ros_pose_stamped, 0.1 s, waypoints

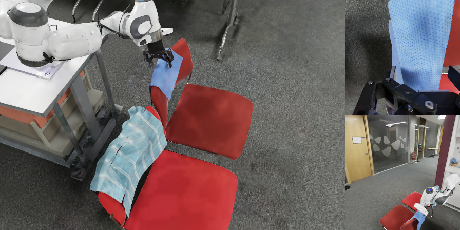R 540 142 747, 25 -8 -97, 97 6 24, 88. Camera 938 -782 1705, -21 56 -80, 94 35 0
pose: {position: {x: 0.5404, y: 0.1423, z: 0.7472}, orientation: {x: 0.684, y: 0.718, z: 0.057, w: 0.118}}
gripper: {position: 0.0878}

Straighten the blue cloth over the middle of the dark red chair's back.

pose: {position: {x: 0.5276, y: 0.1482, z: 0.8172}, orientation: {x: 0.686, y: 0.715, z: 0.053, w: 0.120}}
